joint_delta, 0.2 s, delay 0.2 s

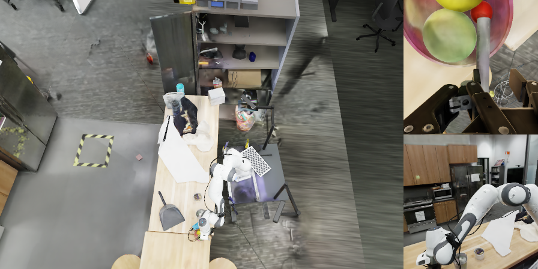R joints 39 35 19 -105 2 144 -67, 338 577 79, -13 19 -97, -87 -49 2, 40. Camera 425 956 2787, -5 -46 -89, -99 11 -1

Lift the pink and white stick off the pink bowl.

R513521491525490509507460
